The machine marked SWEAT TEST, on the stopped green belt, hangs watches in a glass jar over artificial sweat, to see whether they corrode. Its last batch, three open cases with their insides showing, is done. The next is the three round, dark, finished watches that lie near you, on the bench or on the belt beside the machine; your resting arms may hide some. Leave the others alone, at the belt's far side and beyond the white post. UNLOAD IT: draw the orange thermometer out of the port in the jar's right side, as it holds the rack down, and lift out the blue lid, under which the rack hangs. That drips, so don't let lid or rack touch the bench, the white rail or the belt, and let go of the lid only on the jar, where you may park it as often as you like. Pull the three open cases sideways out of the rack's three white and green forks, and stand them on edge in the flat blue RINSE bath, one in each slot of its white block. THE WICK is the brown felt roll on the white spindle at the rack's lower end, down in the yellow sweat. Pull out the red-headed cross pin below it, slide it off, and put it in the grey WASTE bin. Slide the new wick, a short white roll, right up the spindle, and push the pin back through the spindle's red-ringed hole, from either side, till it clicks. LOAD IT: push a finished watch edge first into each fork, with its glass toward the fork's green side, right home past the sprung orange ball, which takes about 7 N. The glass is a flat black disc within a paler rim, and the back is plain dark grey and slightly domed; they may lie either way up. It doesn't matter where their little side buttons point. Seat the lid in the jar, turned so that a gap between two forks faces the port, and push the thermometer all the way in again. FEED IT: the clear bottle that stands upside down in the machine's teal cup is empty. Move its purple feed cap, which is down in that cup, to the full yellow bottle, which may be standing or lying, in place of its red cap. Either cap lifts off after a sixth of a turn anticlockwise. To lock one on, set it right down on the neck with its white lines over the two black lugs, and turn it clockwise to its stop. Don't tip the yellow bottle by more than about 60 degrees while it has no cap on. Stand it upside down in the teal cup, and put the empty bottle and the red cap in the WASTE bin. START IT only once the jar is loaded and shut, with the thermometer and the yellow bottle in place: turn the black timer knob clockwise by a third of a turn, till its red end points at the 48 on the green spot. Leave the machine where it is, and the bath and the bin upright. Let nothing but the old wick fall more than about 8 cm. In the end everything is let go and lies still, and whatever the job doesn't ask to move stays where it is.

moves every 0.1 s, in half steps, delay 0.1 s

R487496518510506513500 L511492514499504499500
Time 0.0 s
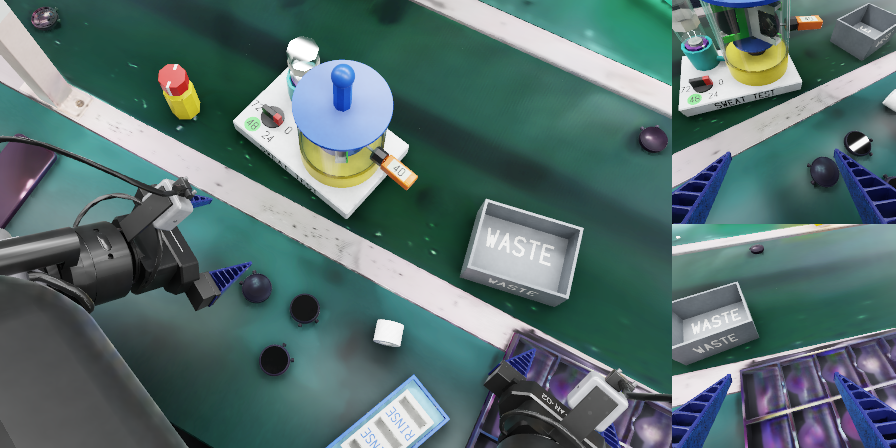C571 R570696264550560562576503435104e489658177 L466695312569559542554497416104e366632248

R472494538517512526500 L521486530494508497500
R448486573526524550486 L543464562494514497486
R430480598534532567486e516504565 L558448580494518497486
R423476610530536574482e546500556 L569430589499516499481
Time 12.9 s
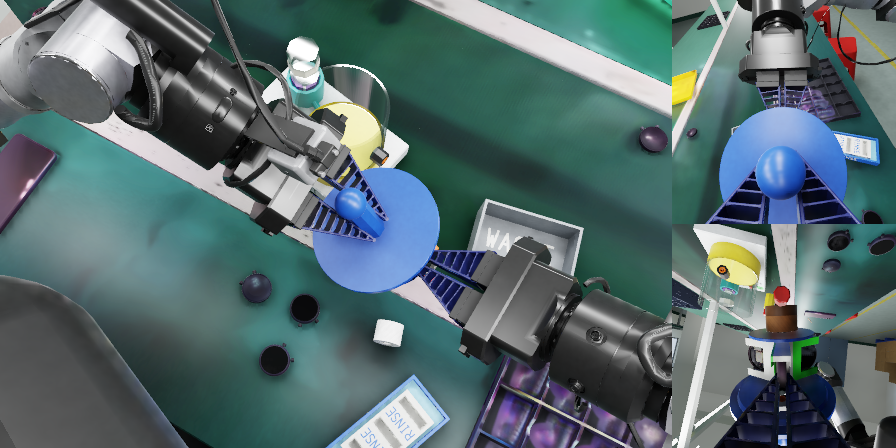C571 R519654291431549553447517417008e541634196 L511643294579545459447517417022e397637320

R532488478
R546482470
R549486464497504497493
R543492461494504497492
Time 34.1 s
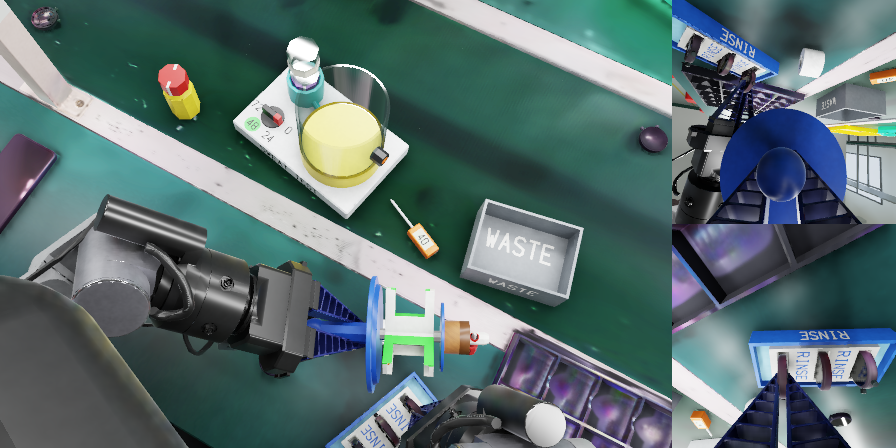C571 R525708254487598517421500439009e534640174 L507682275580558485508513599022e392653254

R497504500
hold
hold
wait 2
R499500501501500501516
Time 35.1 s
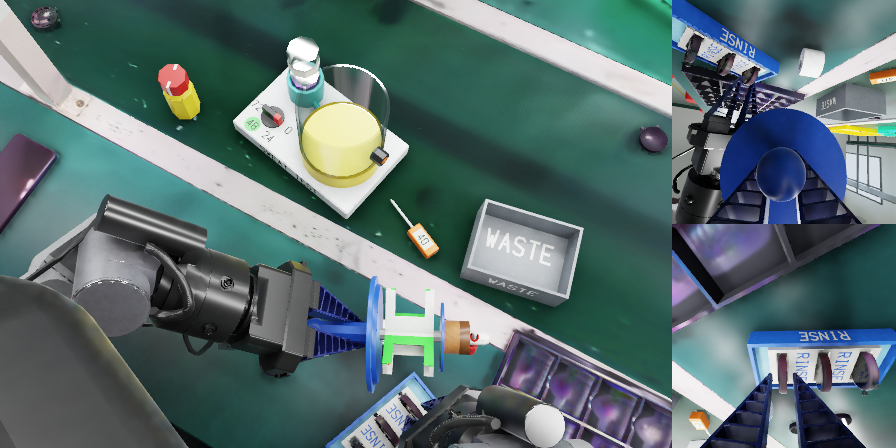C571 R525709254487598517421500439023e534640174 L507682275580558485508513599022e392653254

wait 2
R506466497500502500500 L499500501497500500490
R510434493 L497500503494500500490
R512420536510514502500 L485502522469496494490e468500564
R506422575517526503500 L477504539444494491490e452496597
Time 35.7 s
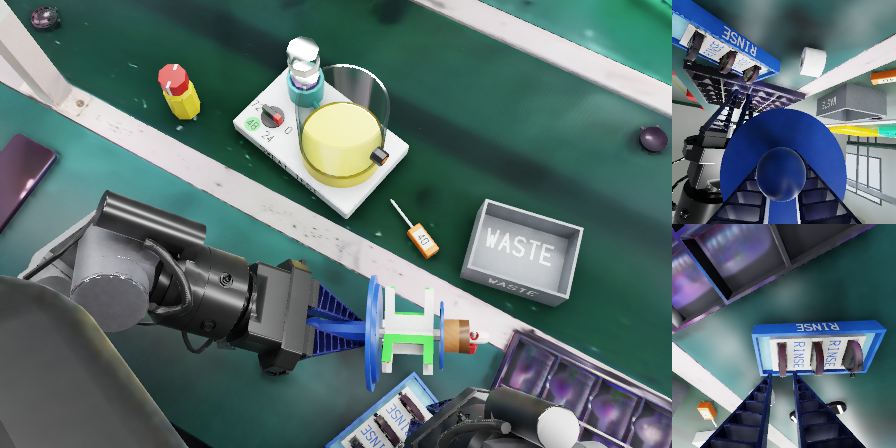C571 R526701254487598518419500441023e536639175 L507681275581555481509520598022e391653257

R500422595520532506506 L466514563436494495490
R501422596518532507506 L468508562432494496490
R500424598518532507506 L466510563431498500490
R501424599518532507500 L466508560429502502490e510498577
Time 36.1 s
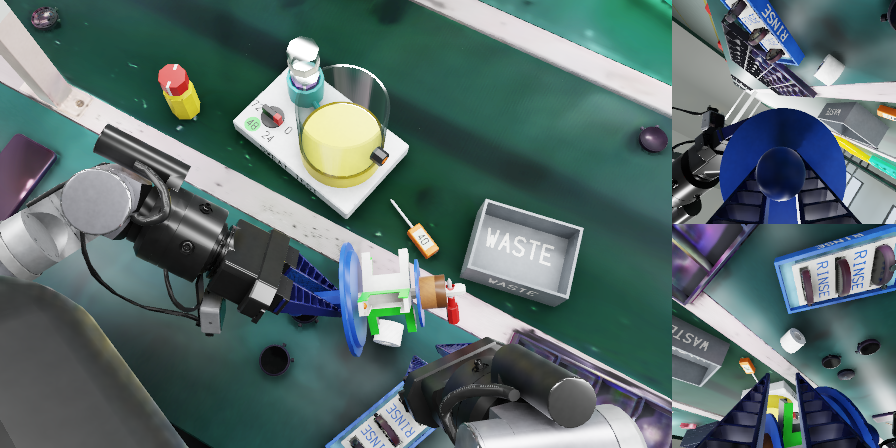C571 R526685272488594533408501462028e536640184 L501681284584537461509563577022e386653274

R501430591515528510500e509490558 L469508557436504503490e518498574
R503434584515526510500e510486554 L469508552442506506490
R502454557513518507500 L481504535457506505490
R499472537507510504500 L490504527474502502490
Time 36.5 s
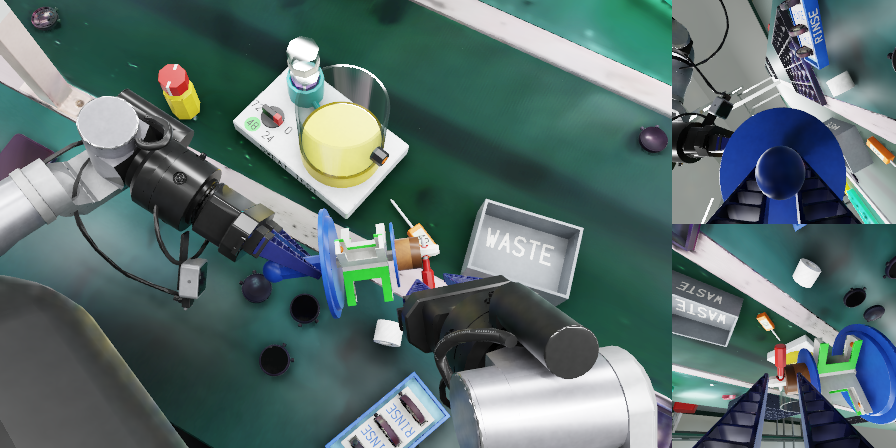C571 R526672290489589545402498481030e537639195 L495681294582517445509590542022e390653287

R504488516503506503500 L494502511487502501490
R503496506 L496502507
hold
hold
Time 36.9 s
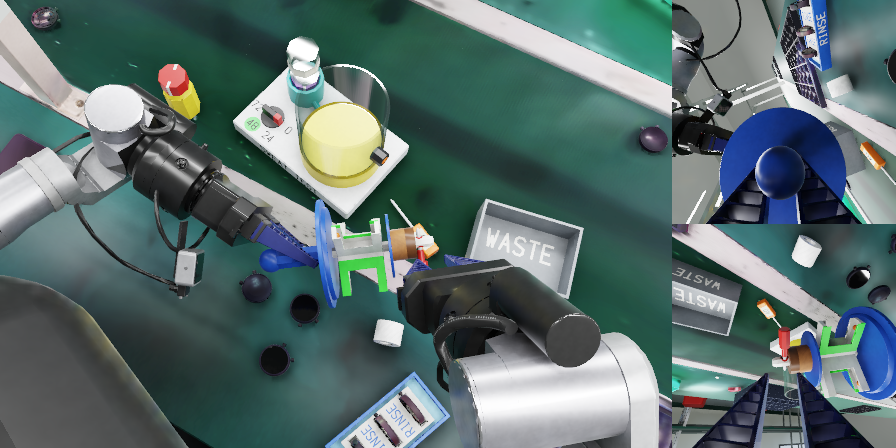C571 R526669293489587548401497484030e537639198 L494682296581514443509593535022e392653290

hold
hold
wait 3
R500508497
R497518494
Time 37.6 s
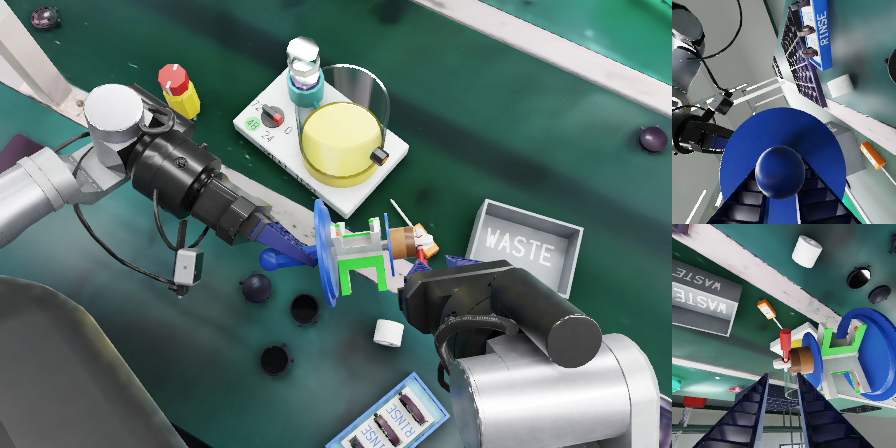C571 R526670293490587548401497484030e537639197 L494682296581513443509594534022e392653290

R495538489
R492550486499502501500
R492552494499502501496
R491544508499500501495
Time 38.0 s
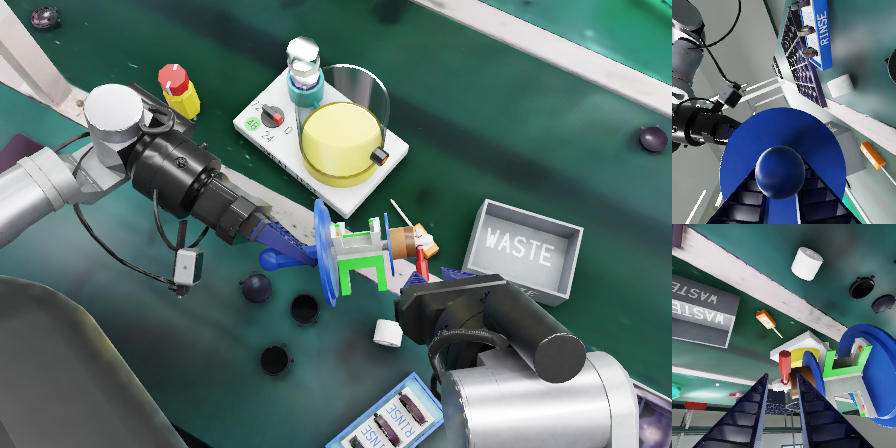C571 R526677291490587548401496486030e535641194 L494682296581513443509594534022e392653290

R491526508499500501471
R496508504500500500473
R499500501500500500487
R497500500500500500489
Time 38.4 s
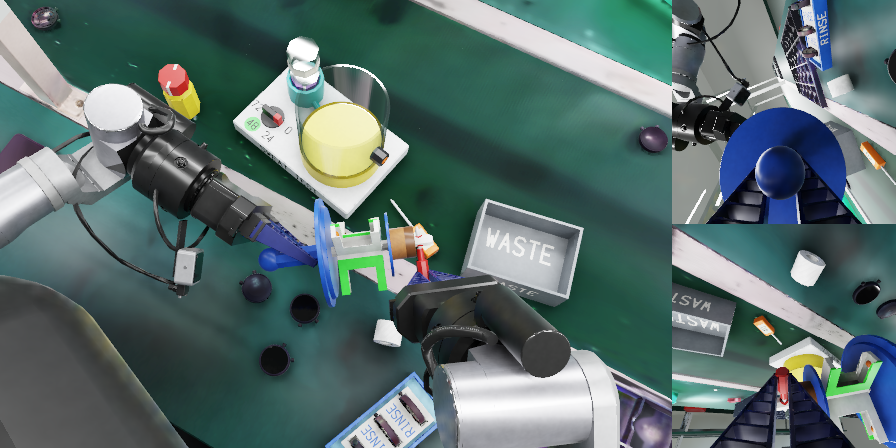C571 R525682292490588547401496486012e533643193 L494682296581513443509594534022e392653290

R497500500500500500489
R497500500500500500489
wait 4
R500502494
R500504489
R503508477
R505512468
R505518456497498500490
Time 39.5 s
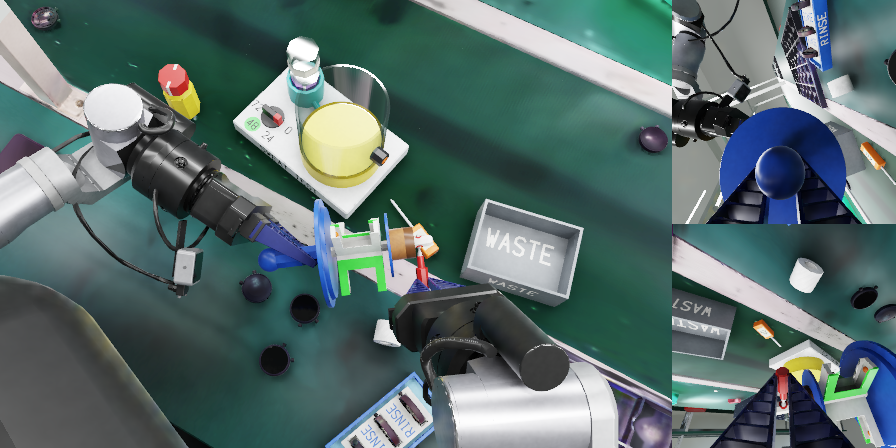C571 R525683289490587547401496486012e532644190 L494682296581513443509594534022e392653290

R504522446
R477558436475490491490
R448592426454482484490
R433600434449476485490
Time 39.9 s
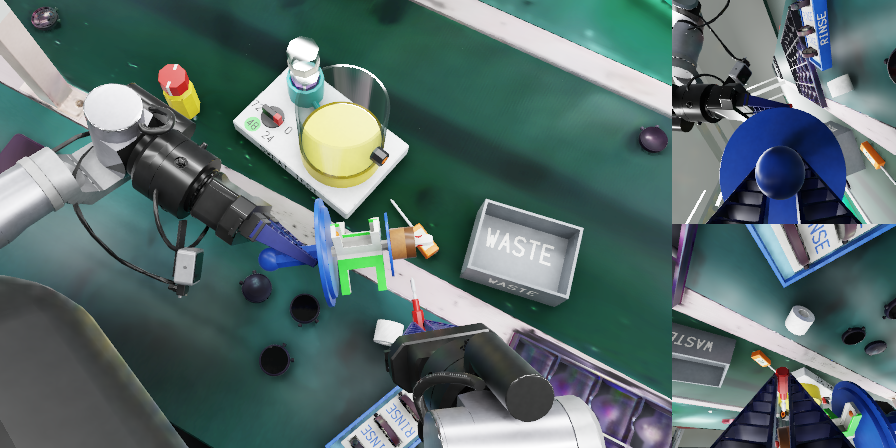C571 R522692277492593535402498481012e531644185 L494682296581513443509594534022e392653290

R439600437449476488490
R462582461465486492490
R485564481483494497490
R502542493494498497490
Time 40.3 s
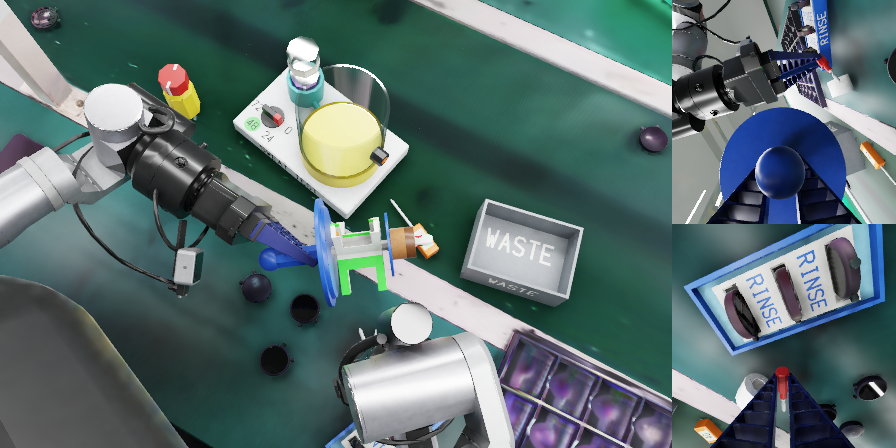C571 R512710267496600506405498469012e529646195 L494682296581513443509594534022e392653290

R501528496
R500514500500500500517e508494500
R501506499500500500517e511492500
R506500500500500500513
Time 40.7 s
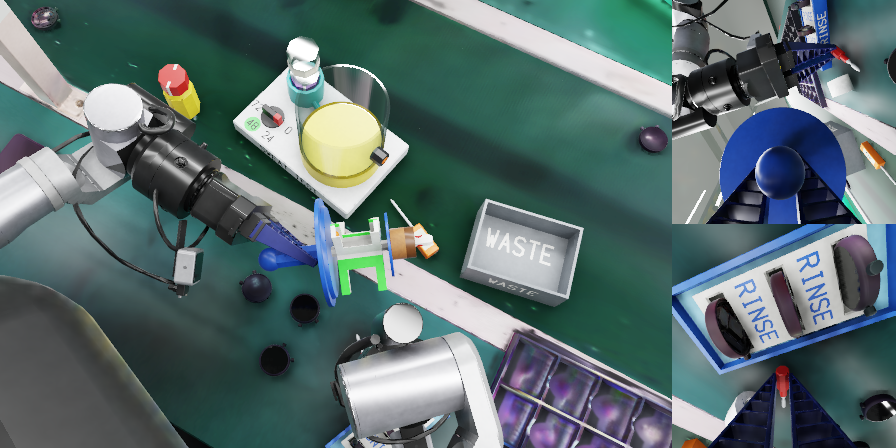C571 R511715266496600505405498468020e528646195 L494682296581513443509594534022e392653290

hold
R504500501
R504500501
hold
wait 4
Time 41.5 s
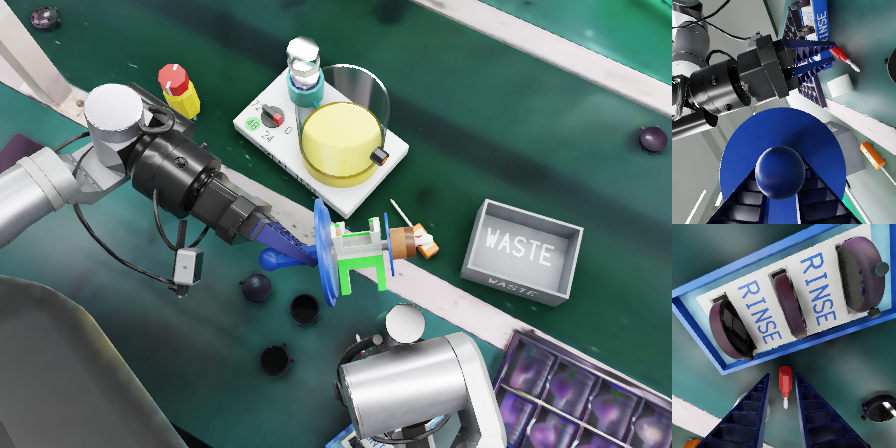C571 R511715266496600505405498468027e530645195 L494682296581513443509594534022e392653290

R503470500501498499500
R504442499501496499500
R512424524516466499507
R519422546527438499507
R526420556534430495510
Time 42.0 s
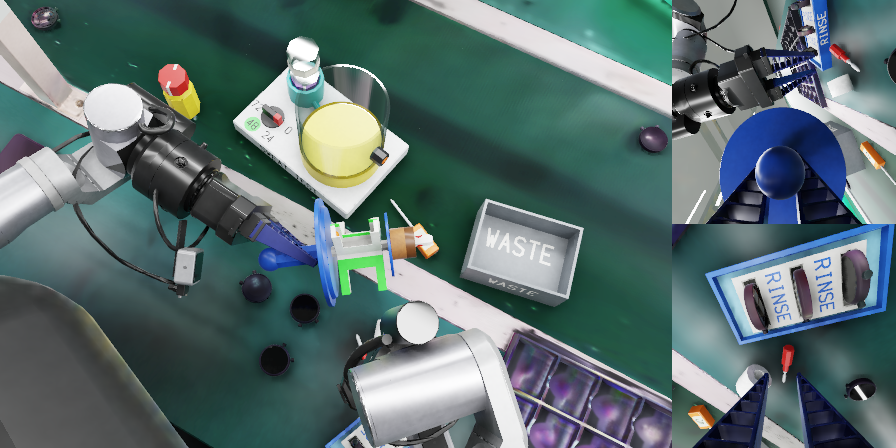C571 R513704269495599510412500452032e534642195 L494682296581513443509594534022e392653290

R523422558536428491507e547450497
R523424558536428488510e540454498
R523422558537428484507
R524422560540432481511
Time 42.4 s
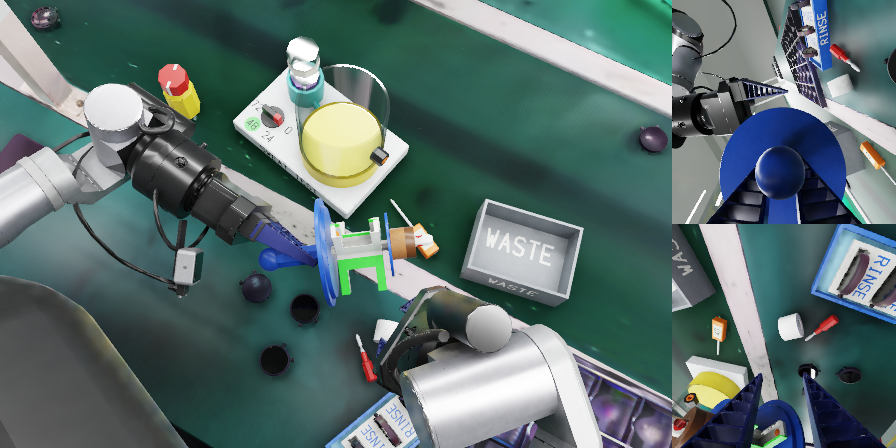C571 R517688280490594531451523416044e543632194 L494682296581513443509594534022e392653290

R524424557540434478507
R523430553536440477509
R520434550534446475506
R515454536526464483506e504492501
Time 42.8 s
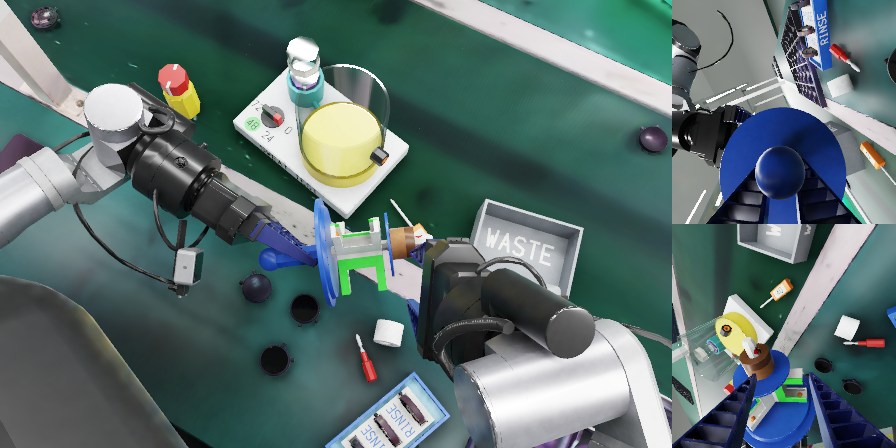C571 R521673292484585551500551414056e548626194 L494682296581513443509594534022e392653290

R511472520516480490500e500500500
R501490507506492497500
R500498503
R500500500
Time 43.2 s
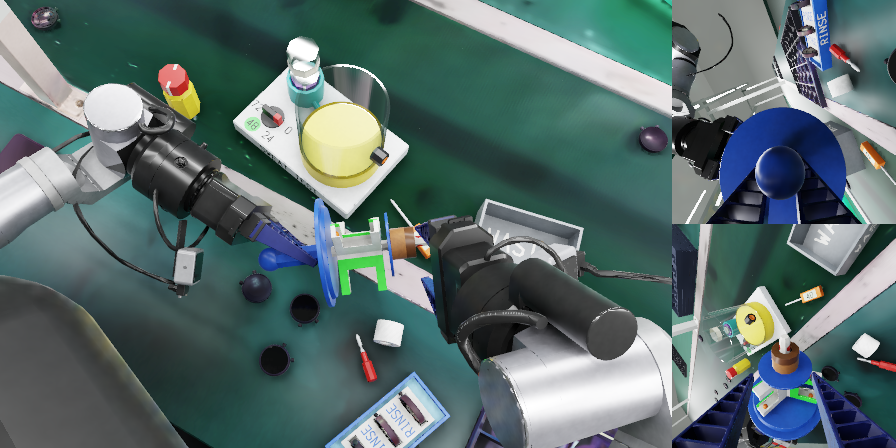C571 R523668296482581557515559421060e548624194 L494682296581513443509594534022e392653290

hold
hold
R491516508
R486532517
R483548525499500499493
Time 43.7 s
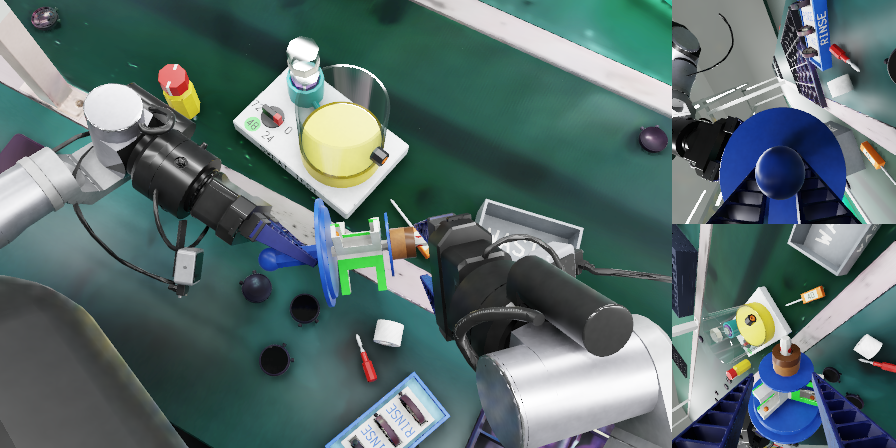C571 R523669297483580557514559421060e548625195 L494682296581513443509594534022e392653290

R484556529497502500493
R485544522499500501493
R493530515
R498516507500500500474
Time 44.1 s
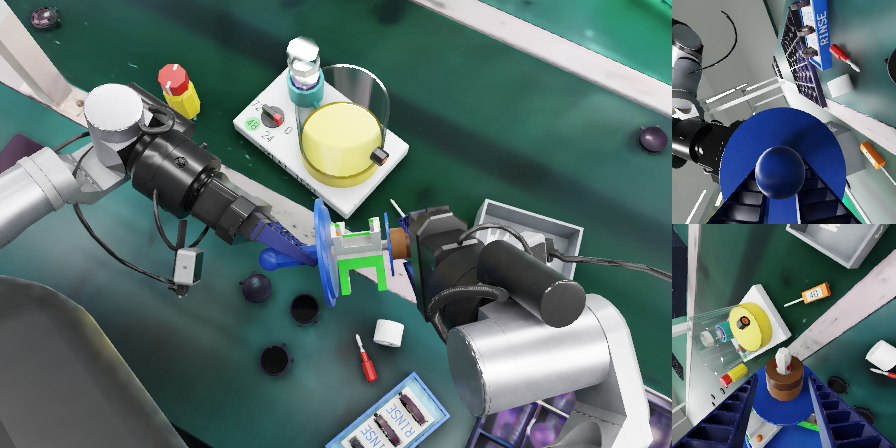C571 R520678302483581556514559420052e545629199 L494682296581513443509594534022e392653290

R499508501500500500475
R500502500500500500486
R500502500500500500491
R500502500500500500491
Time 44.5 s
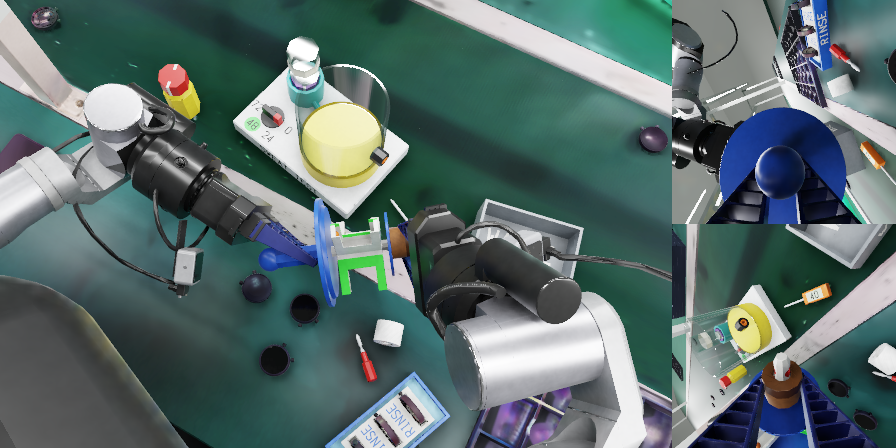C571 R520679303482581557514559420035e544630200 L494682296581513443509594534022e392653290

R500502500500500500491
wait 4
R511500500
R521498502
R545494504
R565492504
R582492507497504497490
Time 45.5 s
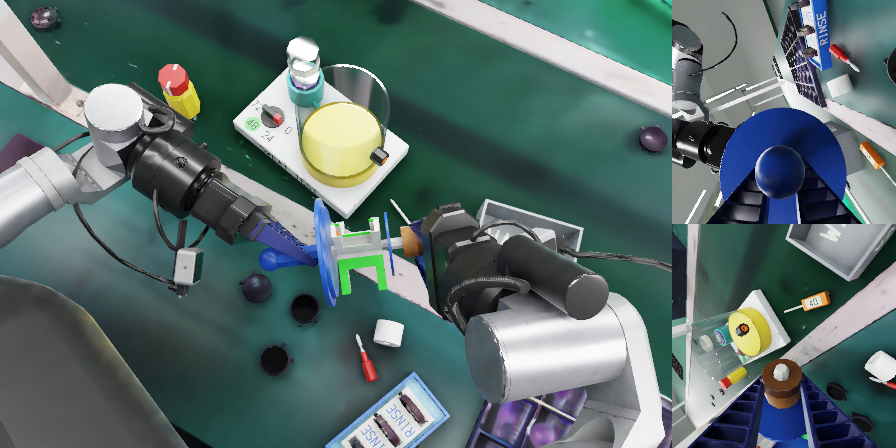C571 R525679303482581556515559421035e545628200 L494682296581513443509594534022e392653290

R589496509496506496490
R606518509488518481490
R617538512476528470490
R611548515474530464490
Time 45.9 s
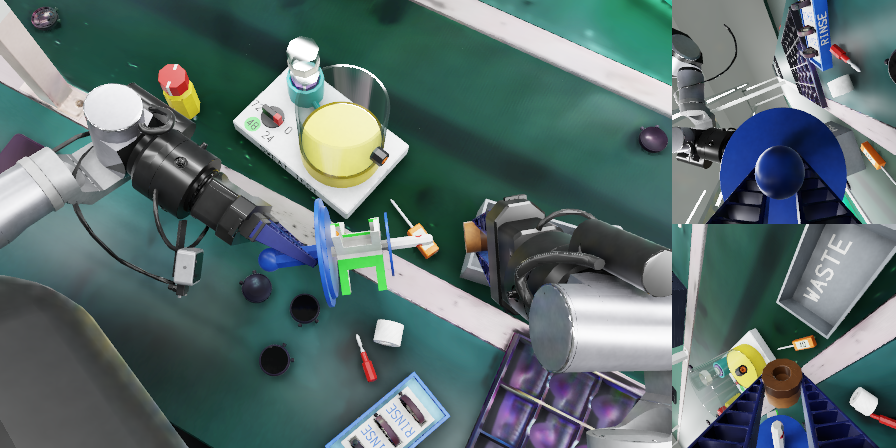C571 R545682305495585552512552415035e547624205 L494681296581513443509594534022e392653290

R614548515474530464490e476488576
R607546510477528467490
R600542512479530470490
R573530507486520477490
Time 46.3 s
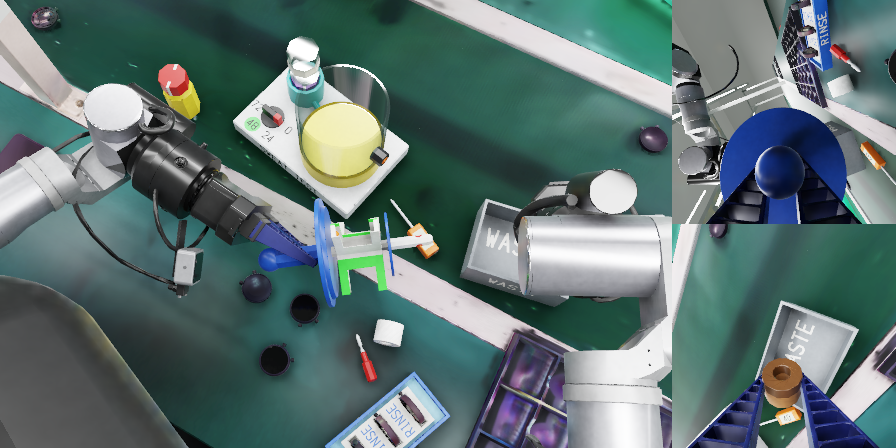C571 R568692308526590534504534406035e542621219 L494681296581513443509594534022e392653290

R545516504492512486490
R525506500496508493490
R506498503
R501496501
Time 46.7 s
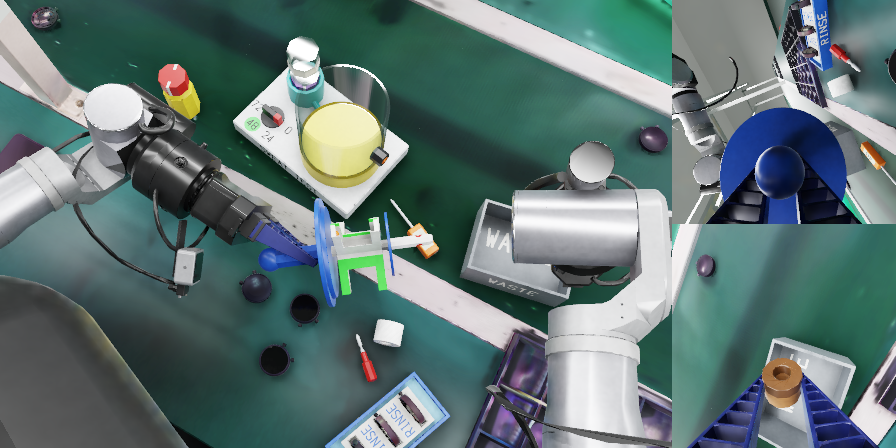C571 R576695308537589526499528404035e538619227 L494681296581513443509594534022e392653290

R501496501
R501496501
R501496501
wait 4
R500508500
R500518500
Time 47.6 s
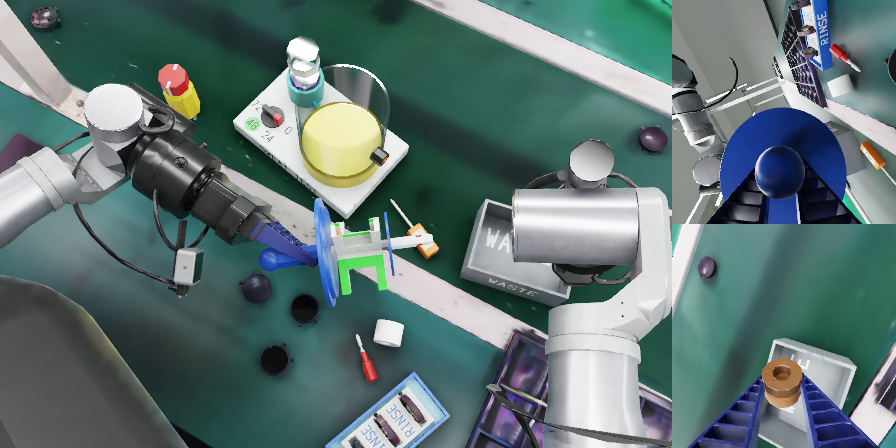C571 R576695309537589526499529404035e538619228 L494682296581513443509594534022e392653290

R499538499
R499554496
R499558493
R499554493
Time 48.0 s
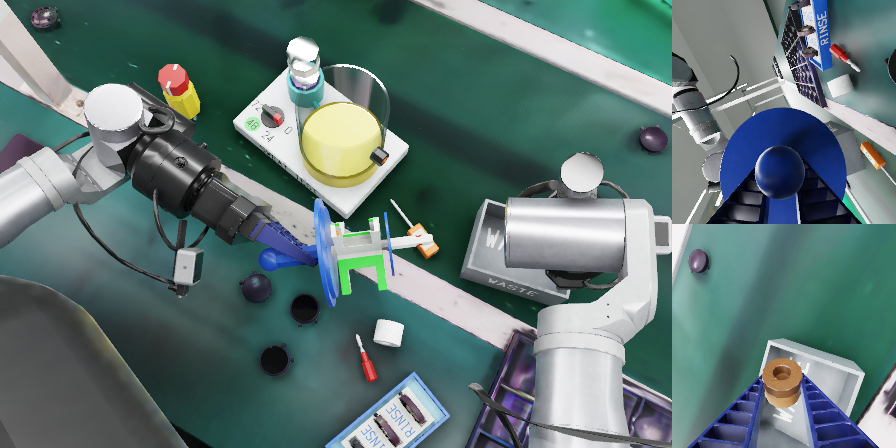C571 R576702309537589527499529404035e535621229 L494682296581513443509594534022e392653290

R500538494
R500526494
R500512497500500500514
R499506499500500500509
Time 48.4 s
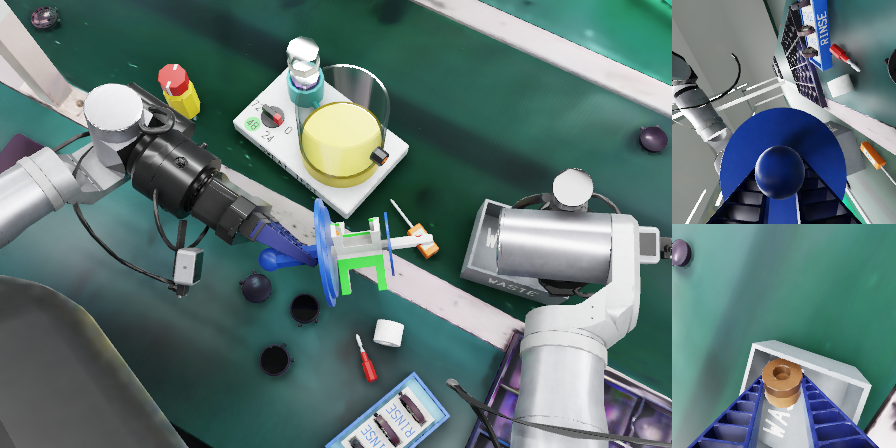C571 R576709308537589526499529404037e533623231 L494682296581513443509594534022e392653290

R499502499500500500505
hold
hold
R500504497
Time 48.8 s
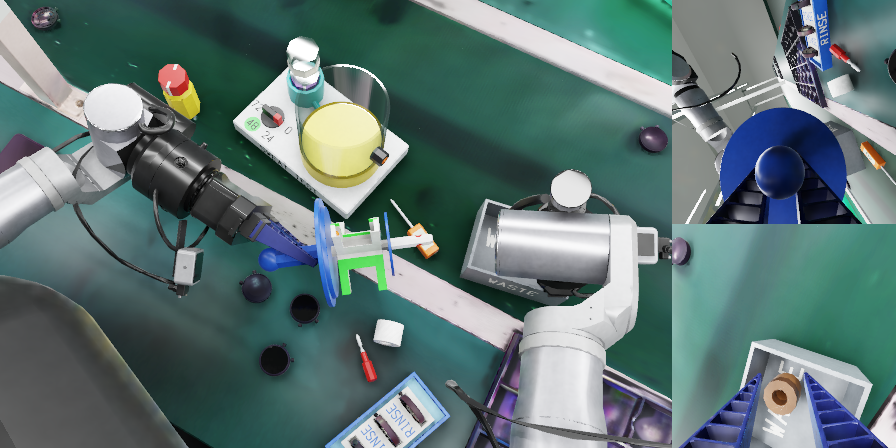C571 R576709308537589526499529404044e533623231 L494682296581513443509594534022e392653290

hold
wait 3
R500486500
R500470500
R497442500501504501500
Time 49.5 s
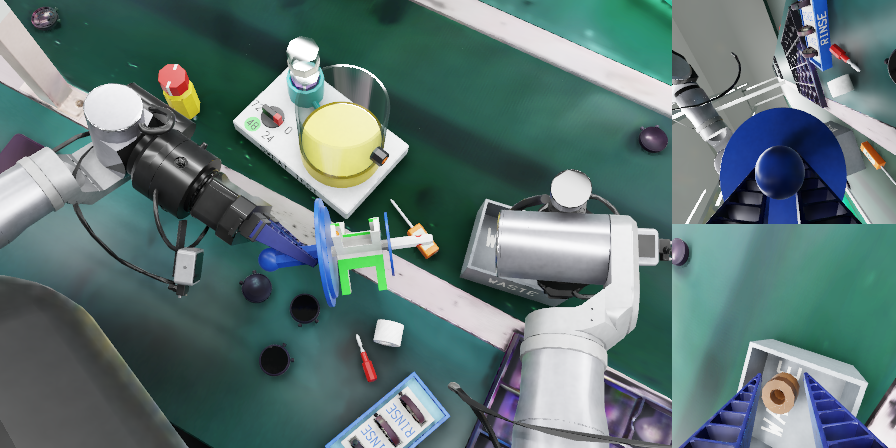C571 R576708307537589526498528404044e534623229 L494682296581513443509594534022e392653290

R490422501503506503500
R451446484515534516500
R410480462525562529500
R386508446525570534507
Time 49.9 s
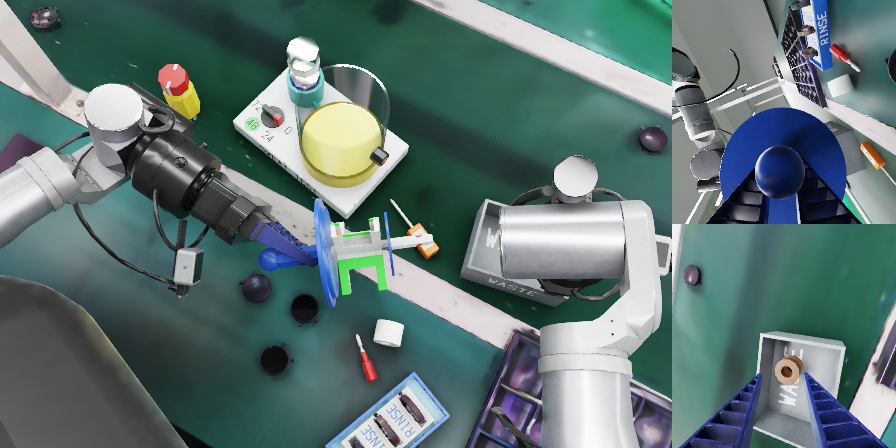C571 R570697304535590524476534409044e539624222 L494682296581513443509594534022e392653290

R384506448526574536507
R382510444525578537508
R384510443523580539500e440584438
R381510446521580539506e423584443
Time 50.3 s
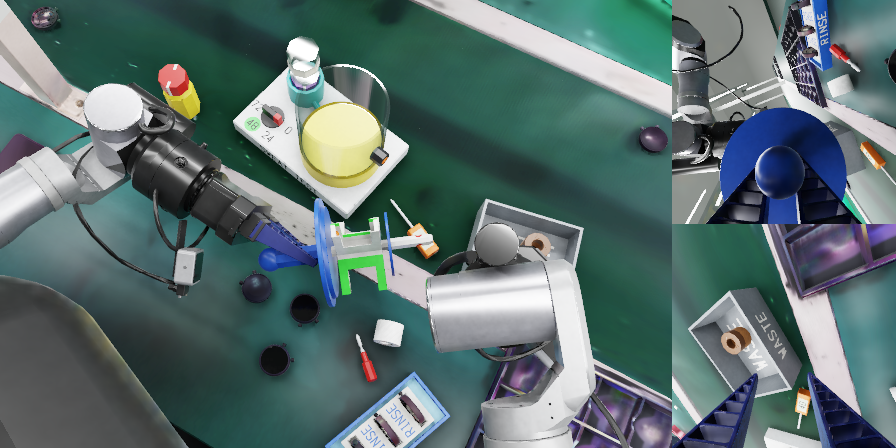C571 R547699292525594523423534446053e535637208 L494682296581513443509594534022e392653290

R379510444519582540500
R389508449516576537506
R396508450514570534500
R427504468508548523500e458524465
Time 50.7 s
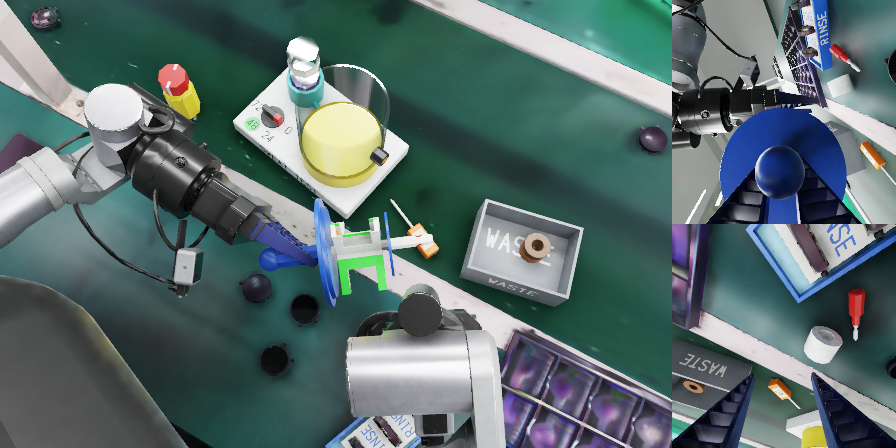C571 R525702281513596524401513504059e519651197 L494682296581513443509594534022e392653290

R452502479505528514500e489506477
R480500491503512506500
R492498497
R501498501
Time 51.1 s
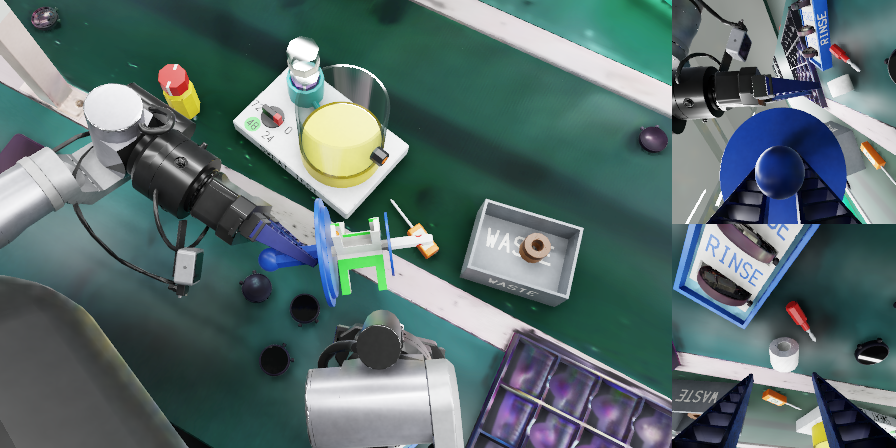C571 R516703277509596525403503523061e514654193 L494682296581513443509594534022e392653290

hold
R500518506500500500496
R498540507
R498552507500500500491
R501554510500500500493e508496500
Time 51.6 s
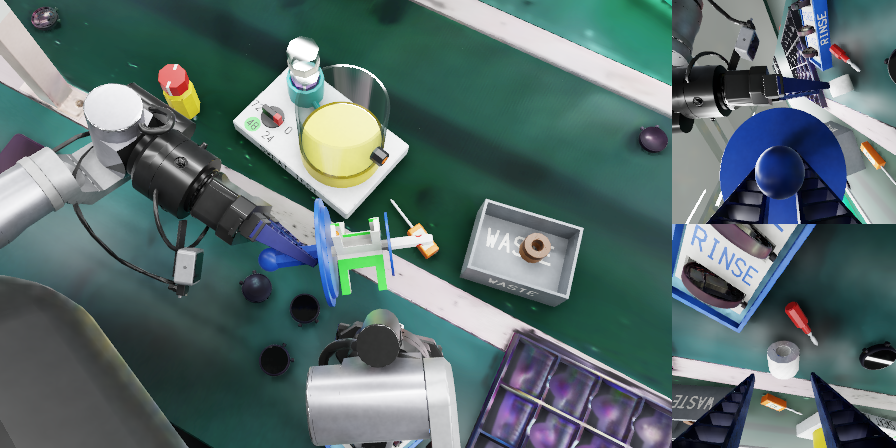C571 R516707278509596525403503523056e513654193 L494682296581513443509594534022e392653290

R503542509499500501494e515494505
R504528504
R501512504500500500475
R499502501500500500476
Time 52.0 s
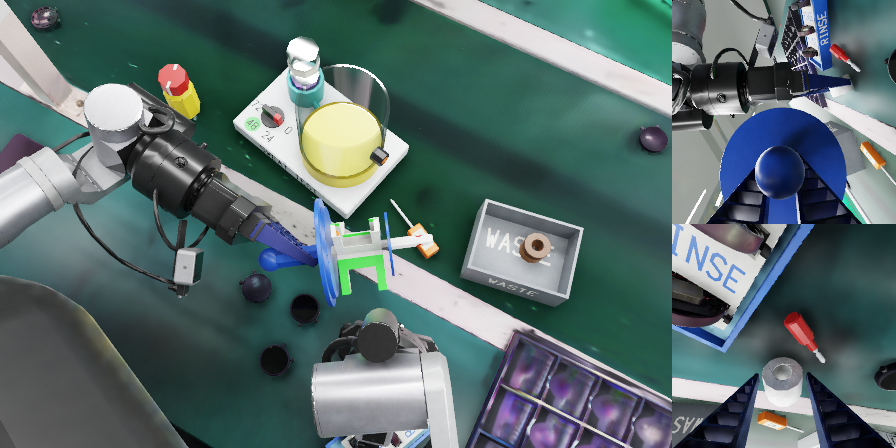C571 R517715280509596525403503523044e514654193 L494682296581513443509594534022e392653290

R499498501500500500486
R500500500500500500490
R501500501500500500491
R500498503500500500491
R500498500
R500500500
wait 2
R501466501500496500490
R503430503499494499490
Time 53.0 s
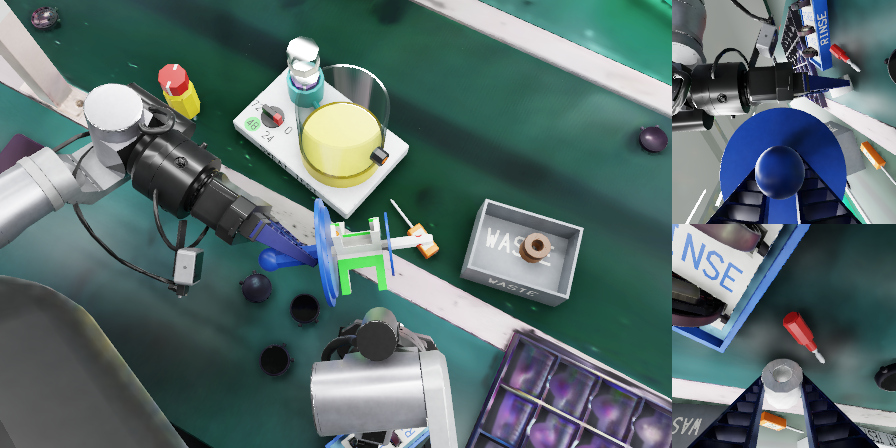C571 R517714280509597525403503523035e516653194 L494682296581513443509594534022e392653290

R519422526496456493490
R530436540490422490490
R553446546492410486490
R549452548492404489490
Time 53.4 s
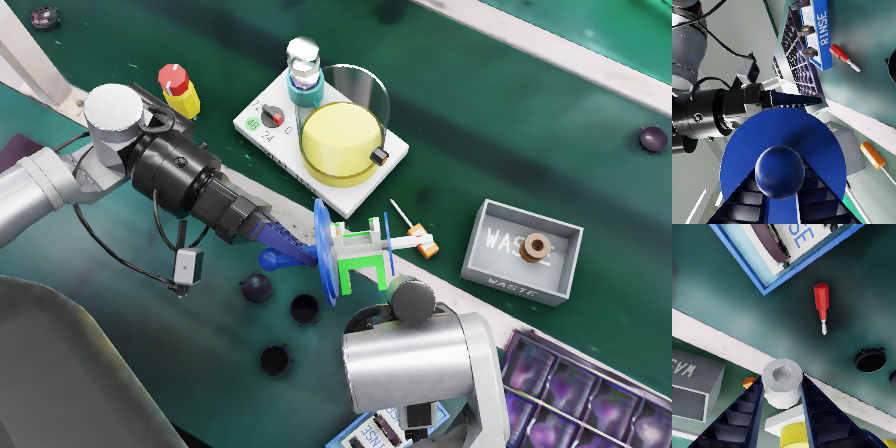C571 R520701284503597522402507482035e526646202 L494682296581513443509594534022e392653290

R551452548496404490490
R550452549497406491490
R550454549502408493490
R546454550503404494490
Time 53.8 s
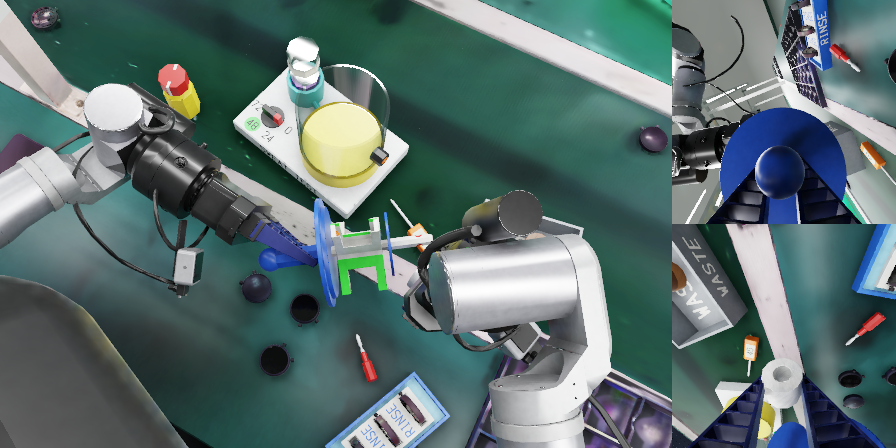C571 R528691294494598519440512421035e538631215 L494682296581513443509594534022e392653290

R543456547506410494490
R539456546507412496490
R529468533504438499490
R519480520503464500490
